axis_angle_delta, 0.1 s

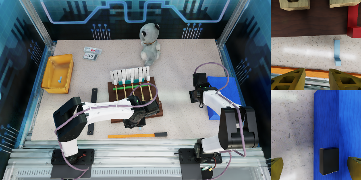R 302 -369 65, 40 -45 -80, -5 -88 47, 80. L 148 16 69, 14 6 -99, 9 -99 -5, 27. Camera -173 7 956, 50 0 -87, -1 -100 0

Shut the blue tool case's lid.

right position: -0.3 -0.1 -0.6; rotation: 0.08 0.69 -0.71 1.4; gripper: 8.0
left position: 0.0 -1.8 0.2; rotation: -0.24 -0.69 0.68 4.3; gripper: 2.8
